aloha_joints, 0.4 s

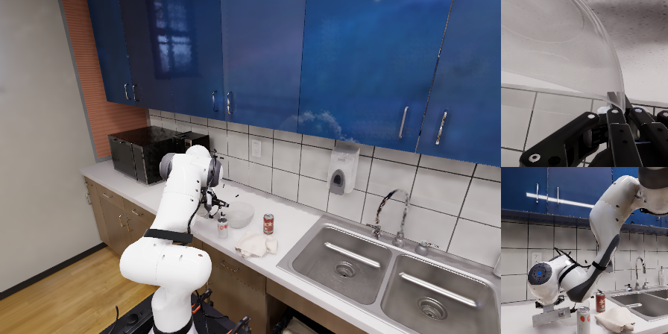R joints 26 43 13 -96 -98 134 112, 677 375 81, 80 -19 -57, 12 98 -17, 5. Camera -327 -530 856, 75 55 -37, 59 -81 0
[0.457, 0.753, 0.226, -1.676, -1.718, 2.346, 1.963, 0.05]

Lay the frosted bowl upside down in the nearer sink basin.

[0.454, 0.738, 0.228, -1.688, -1.708, 2.347, 1.947, 0.00]
